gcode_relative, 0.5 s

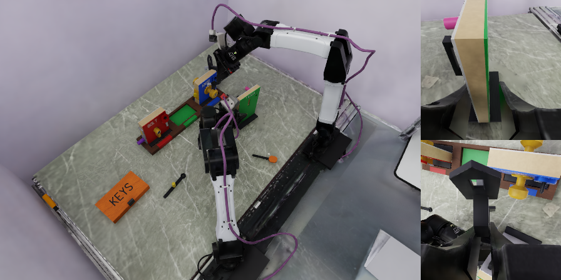R 431 -144 204, 54 40 -74, 17 -91 -37, 13. L 313 -153 88, -17 -99 0, -99 17 0, 36. Camera -47 446 939, 36 -41 -84, -75 -67 0

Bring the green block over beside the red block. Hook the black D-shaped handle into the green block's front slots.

T1 G91 G1 X0.0 Y0.0 Z0.0 A0.0 B0.0 C0.0 S0.0
T2 G91 G1 X-1.1 Y-7.2 Z-1.7 A0.2 B0.2 C0.0 S35.8
